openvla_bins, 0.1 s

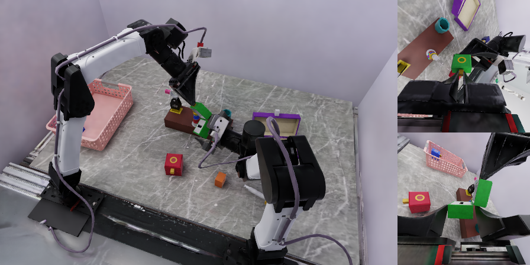R 14 -13 852, -84 -41 36, 46 -89 7, 74. L -20 -103 828, 68 62 40, 37 18 -91, 11. Camera 799, -1 -62 -78

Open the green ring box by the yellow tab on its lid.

130 129 127 128 128 128 215 128 128 128 128 128 128 0
